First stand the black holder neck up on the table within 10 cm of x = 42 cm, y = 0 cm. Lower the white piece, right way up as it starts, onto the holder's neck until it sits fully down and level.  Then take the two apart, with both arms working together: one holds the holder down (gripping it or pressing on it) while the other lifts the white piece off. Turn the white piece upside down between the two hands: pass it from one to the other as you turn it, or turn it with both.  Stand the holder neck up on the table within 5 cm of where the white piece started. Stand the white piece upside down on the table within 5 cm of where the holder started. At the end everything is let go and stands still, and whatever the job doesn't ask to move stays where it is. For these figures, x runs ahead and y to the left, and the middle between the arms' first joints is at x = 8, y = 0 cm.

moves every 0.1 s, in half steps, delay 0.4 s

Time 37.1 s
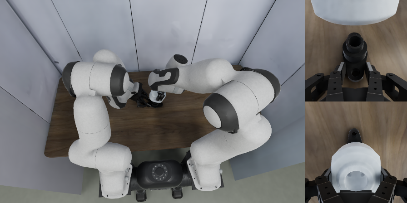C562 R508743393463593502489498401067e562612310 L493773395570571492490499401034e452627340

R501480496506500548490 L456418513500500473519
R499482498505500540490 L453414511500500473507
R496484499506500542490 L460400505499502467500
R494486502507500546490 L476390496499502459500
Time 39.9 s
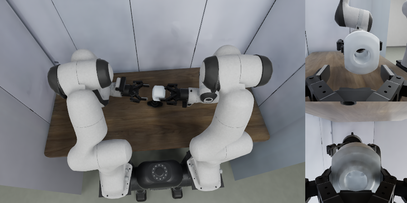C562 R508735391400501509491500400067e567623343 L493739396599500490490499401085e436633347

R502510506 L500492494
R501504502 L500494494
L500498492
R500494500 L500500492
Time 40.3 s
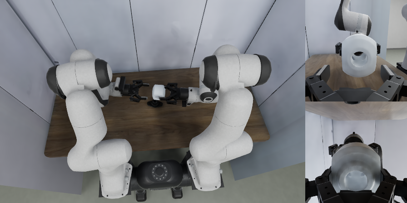C562 R508736393401499510490500401067e567624344 L493737396599499490490500401085e435633347

R500492500 L499502490
R499494498 L500504492
R499494498 L500504494
R499494498
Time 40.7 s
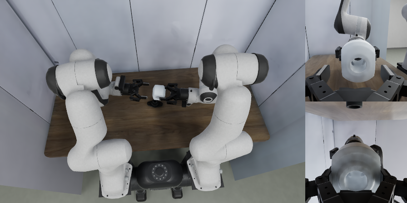C562 R509737393401499510490500401067e567625346 L493736396599499490490500401085e435632346

R499494498
R499494498
R499494498
R499494498 L509502502
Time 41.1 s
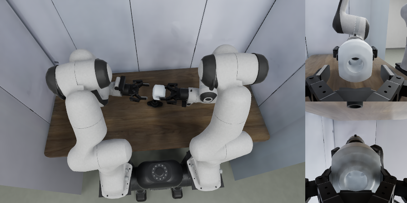C562 R509737393401499510490500401067e567625346 L493736395599499489489499401085e435632346

R499494498 L518502499
R499496498 L534502496
R501498496 L547500497
R501500496 L542500500
R500502494 L543500504
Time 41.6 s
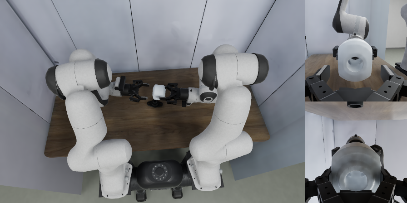C562 R509737393401499510490500401067e567625346 L493737395599500489489499401085e436632345

R500502494 L540498507
R501502496 L538498508500494500500
L536498508500494500500
L533498507500494500500
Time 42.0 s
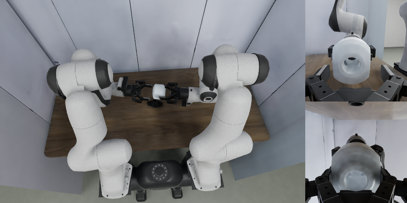C562 R509736393401499510490501401067e567625346 L498737393599500487487499401085e437631345

L531498508499494498500
L527500509499494498500
L527500509499494498500
L528500511499494498500
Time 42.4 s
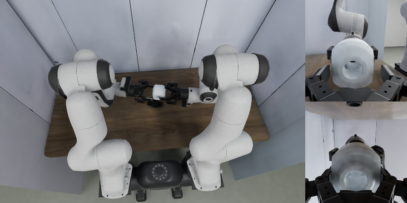C562 R509736393401499511489500401067e567624346 L502737393599501487487499401085e438631345

L524500510499494498500
L520500511500494500500
L515500510500494500500
L513500511500494500500
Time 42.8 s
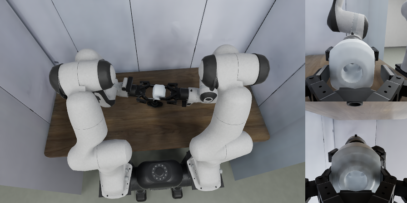C562 R509736393401499511489500401067e567624345 L504737392599501487487499401085e439631345

L513498511499494498460
L513498511499494498460
L511500509499496498460
L509500502500498500460
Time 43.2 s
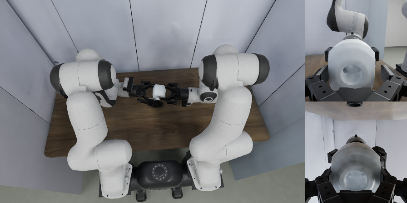C562 R509736393401499511489500401067e567624345 L505737392599501487487499401085e439630345

L507500502502498499460
L507500502502498499460
L506500500502498499460
R496498499 L506500500
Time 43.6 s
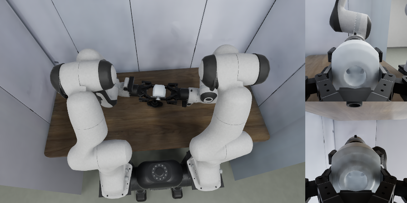C562 R509736393401499511489500401067e567624345 L505737394599501489489499401067e440630345

R496498499 L504500501
R496498499 L504500501
R494498500
R494498500
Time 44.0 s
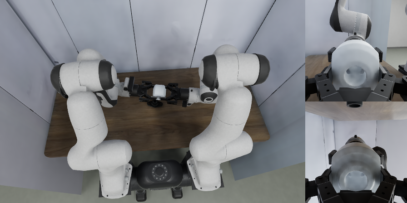C562 R509737393401499511489500401067e567624345 L506737394599501489489499401067e440630345

R494498500
R494498500
R494498500
R494498500
R494498500
R494498500
R494498500
R494498500
R494498500
R494498500
R494498500
R494498500
R494498500500500500518
R494498500500500500518
R494498500500500500518
R496500499500500500512
R496504499 L496496499
R499506498 L488496501
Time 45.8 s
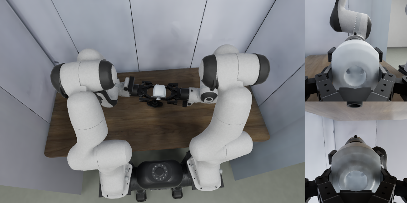C562 R509736393401499511489500401079e567624345 L506737394599501490490499401067e441630345

R499508498 L487496504
R500508500 L488496503
R500508500 L490496501
R501506502 L492496500
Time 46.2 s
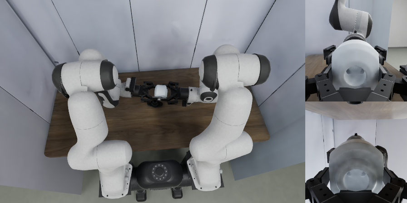C562 R508735393401499510490500401085e567624345 L508737393599501490490499401067e441630345

R501504502 L495496497
R504504501 L499498496
R509504502499500496500 L500498494
R521504500500500492500 L492498494500504506490
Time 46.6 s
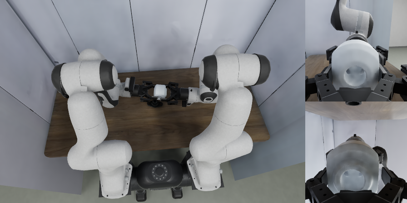C562 R509736393401499511489500401085e567624345 L506737394600501491491500400067e441630345

R535502498499500488500 L482500497499504513490
R548498494499500484500 L463502502502502529490
R557494490498498480500 L445504505502500543490
R554496484499496473500 L428506502503498553490
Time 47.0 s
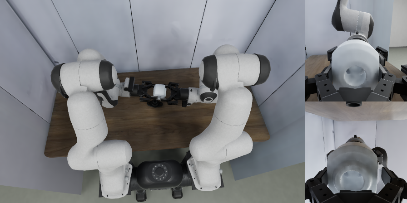C562 R509737393401501511489500401085e567623344 L506737394600501490490500400067e440630344

R545500483498494471500 L419504494502496556490
R527508484497494470500 L415506485502496556490
R512514484498494471500 L412512477501496554490
R503512482498492478500 L436512479500496542490
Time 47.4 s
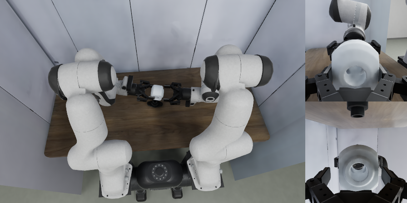C562 R515740394401511513487499401085e568622341 L499739395598516488488502401067e440626338

R495516483498492478500 L436514479501496541490
R491522484497492476500 L430520481500496544490
R492518488498492480500 L444518485500496537490
R491518490498494480500 L436514487501496539490
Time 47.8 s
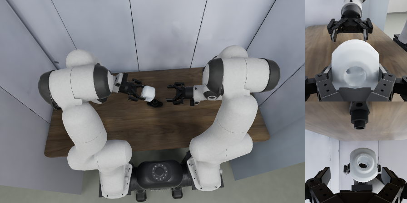C562 R518743394404526514486500401085e568618335 L485740392590543490488502401067e441618326

R490520493498496478500 L429514485502496543490
R493514496498496480500 L440512488500496535490
R489516497498498480500 L436510487503494539490
R487518499498498478500 L427512486504494543490
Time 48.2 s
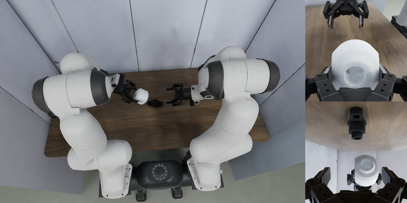C562 R516747393407535511488500401085e567617332 L476742390582557490488501401067e441615319

R490514501499498482500 L440510488502494537490
R487516499500498479500 L434508488503494539490
R487520504500498479500 L425508486504494543490
R489514505501500483500 L437508491504494534490
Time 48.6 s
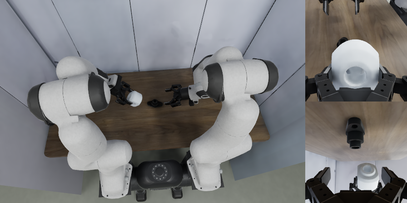C562 R515751393412546510489499401085e565617331 L465745387569572491487500401067e441613313

R485516506499498482500 L431506491506494536490
R486520508500498477500 L422508489507494540490
R486514510499498482500 L433506492506494536490
R483514513501498481500 L427506492507492538490
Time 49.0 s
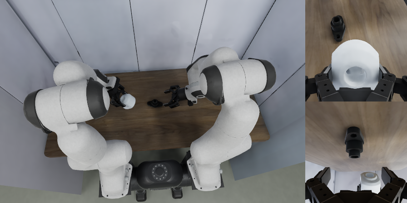C562 R514756392418556509489499401085e563616330 L454748384553585492487499401067e442612306

R484516515501500483500 L421508492508494541490
R488512516500500485500 L434504496508494535490
R488510516501498489500 L432506495509494537490
R490508515500498492500 L425506493510494541490
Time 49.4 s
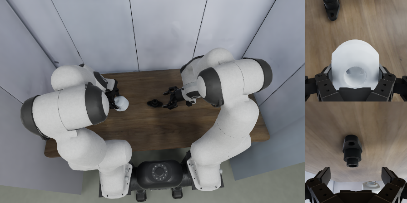C562 R513759391424564508489499401085e561616329 L444750382539592493487498401067e442611302

R492506517 L439504497508494535490
R492504517 L443512498509494533490
R492504515 L448518500509496531490
R492504515 L453522503510496526490
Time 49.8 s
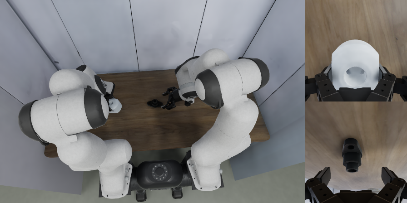C562 R512761391428569508489499401085e559616329 L433752380520598495487498401067e442611299

R492504515 L466530506507496519490
R493504512 L480534510508496512490
R496506509 L488534516507496508490
R499510504 L495534520506496505490
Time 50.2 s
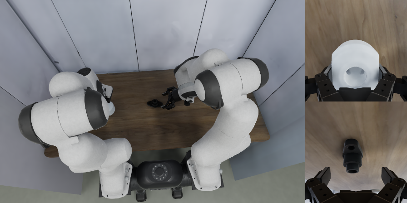C562 R512761391429570508488500401085e559616329 L424754377505600497487498401067e443611299

R502512499 L498532521503496503490
R503510497 L498526523503496503490
R503506497 L498524523503496503490
L499524525505496503490
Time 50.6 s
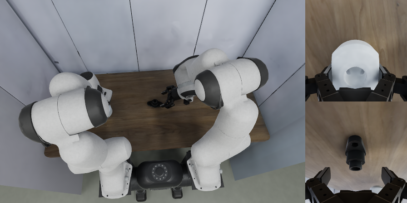C562 R511760393429570508488500401085e559617330 L422758376500600499487499401067e442611301

L497524526505496503490
R502496499 L496524524505496503490
R502496499 L498522523505496503490
R502496499 L498520523504496501490
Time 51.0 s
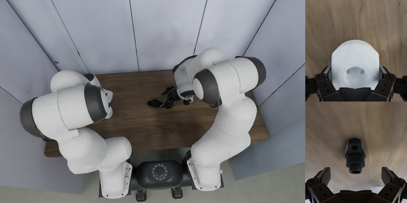C562 R511762393429570507489499401085e558617331 L422761376500600498487498401067e441612304

R502496499 L498516523504496501490
R502496499 L498512523504496501490
R502496499 L499510525504496501490
R502496499 L499508525505496503490
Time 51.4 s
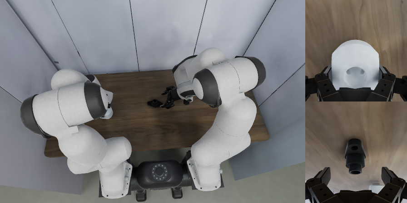C562 R511762393429570507490500401085e558617331 L422763376500600498487498401067e441612306

R502496499 L499508525505496503490
R502496499 L498508521
R502496499 L499508517
R502496499 L497506511
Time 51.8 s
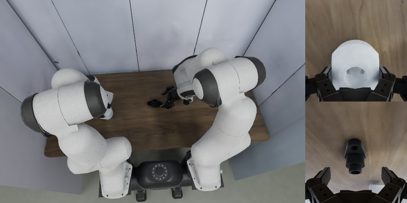C562 R511762393429570507490500401085e558617331 L422763376500600499488499401067e440612307

R502496499 L496502507
R502496499
R502496499
R500496500 L501496498
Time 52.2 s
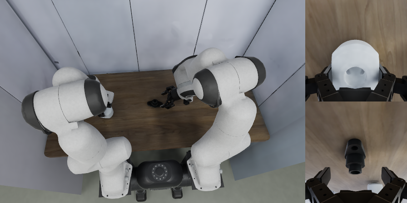C562 R511762393429570507490500401085e558617331 L422764378499600500489500401067e440613309

R500496500 L501496498
L501496498
L501496498
L501496498
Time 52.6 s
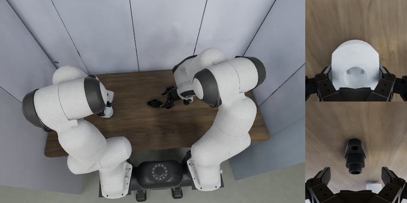C562 R511762393429570507489500401085e558617331 L421765379499600500489500401067e439613310

L501496498
L501496498
L501496498
L501496498
L501496498
R493506498 L501496498500500500518
R485512500500498500500 L501496498500500500518
R476520503500496500500 L501496498500500500518
R464530504500494500500 L501498496500500500513
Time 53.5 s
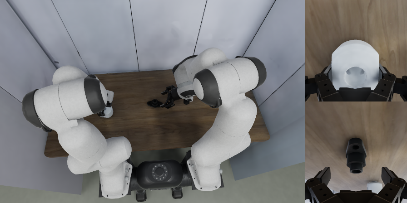C562 R511761393429570508489500401085e558617330 L421765379499600500489500401067e439613310

R456538506500494500490 L502492493
R451548510500496500490 L504484491
R450552514500498500486 L504474491
R451556516502500499495 L504466491
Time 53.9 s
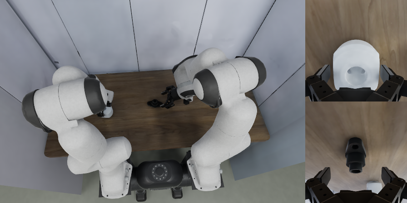C562 R509761393429570507491500400084e558618331 L421764379498600501489501401085e440613309

R457554517 L504454491
R463550517 L505448490
R473542516 L506444492
R480536516 L508446491
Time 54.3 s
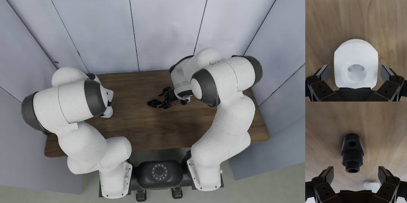C562 R505763392428570505492499400070e556619333 L421761379498600500489500401085e441612306

R484532517 L508454493
R485530515 L508464493
R485530515 L509474495
R489530512 L511482495
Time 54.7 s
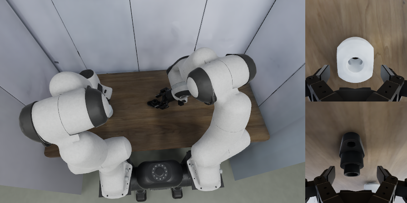C562 R502766393428569504493498400070e554620336 L420752379498600500489500401085e444611296

R492526507 L512486497
R495518504 L512486497
R499506502 L510486499
R503496503 L510486499
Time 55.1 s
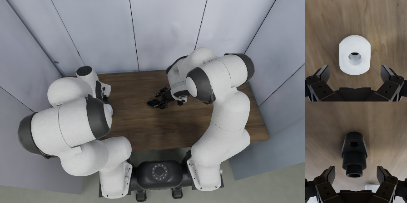C562 R501768394428570506492500400070e553621337 L420747378497600501490500401085e445611291

R502490501 L511490501
R502488501 L511496501
R504490499 L511500501
R504490499 L511502501
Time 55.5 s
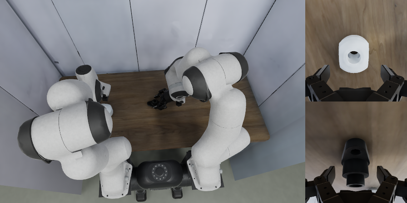C562 R500771394429570505493500400070e551623340 L420745378497600500490500401085e446611288

R504490499 L511504501
R504490499 L511504501
R504490499 L511504503
R503490497 L509502504
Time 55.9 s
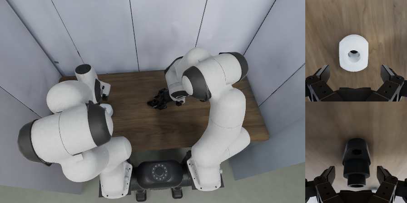C562 R500771395429570506492500400070e551623340 L420744378497600500490500401085e446611287

R505492496 L507502502
R505496494
R506498492
R504500493
R502500493
hold
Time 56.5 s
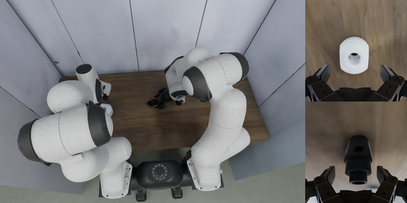C562 R500770395429570506492501400070e551623339 L422744378498600500490500401085e446611286

hold
hold
hold
hold
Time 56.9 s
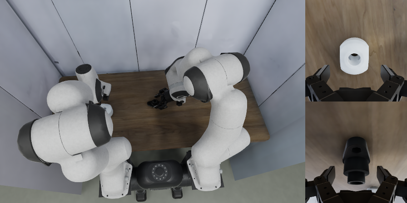C562 R501770394429570506492501400070e552623339 L422744378499600501489500401085e446611286

hold
R498500501498500501460
R498500501498500501460
R498500501498500501460
R498500501498500501460
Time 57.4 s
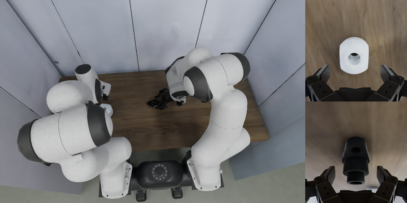C562 R501770394429570506492501400069e552623339 L422744378499600501489500401085e446611286

R498500501498500501461
R498502501498500501460
R498502501500498500460
hold
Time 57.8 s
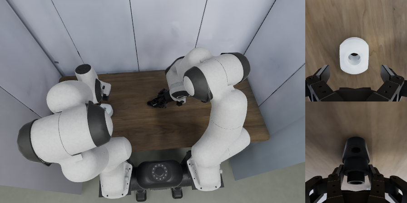C562 R501770394429570506492501400040e552623339 L422744378499600501489500401085e446611286

hold
hold
hold
R498490501
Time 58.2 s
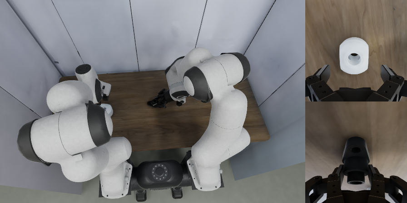C562 R501769394429570506492500400040e552622339 L422744378499600500489500401085e446611287

R500478500
R515450515500500500490
R529424527
R551430546500506500490
R568444555501510502490
R577466559501510502490
R559486539501506502490
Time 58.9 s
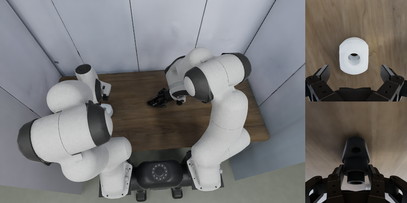C562 R502765397430571505493500400040e554621336 L422744378499600500489500401085e446611287

R556496542498506501490
R554500549
R560500562498506501490
R547502553
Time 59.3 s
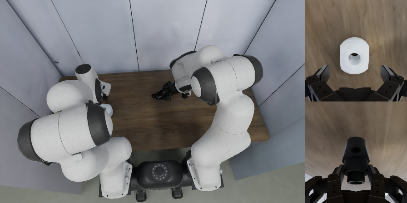C562 R512759404429570509489501401040e558619334 L422744378499600500489500401085e446611287

R552508558
R556514559498504499490
R564516569498506499490
R548518557
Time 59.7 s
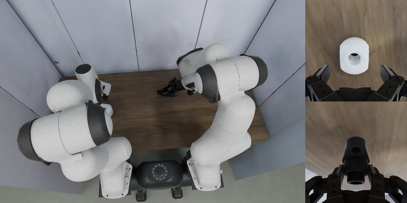C562 R521756411429570511486501401040e561619335 L422744378499600500489500401085e446611287

R553518560
R556520563496504499490
R564518571496504499490
R550518558
